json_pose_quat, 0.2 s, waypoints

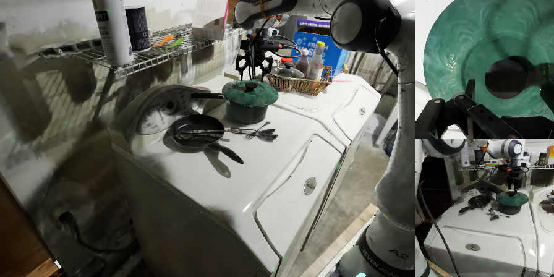R 662 -197 159, -2 1 -100, 71 71 -1, 75. Camera 14 523 541, 65 -49 -58, -60 -80 1
{"arm": {"position": [0.662, -0.197, 0.159], "rotation": [0.010, -0.382, -0.924, 0.000], "gripper": 0.075}}

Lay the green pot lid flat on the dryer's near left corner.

{"arm": {"position": [0.662, -0.197, 0.141], "rotation": [-0.005, -0.381, -0.925, -0.003], "gripper": 0.084}}
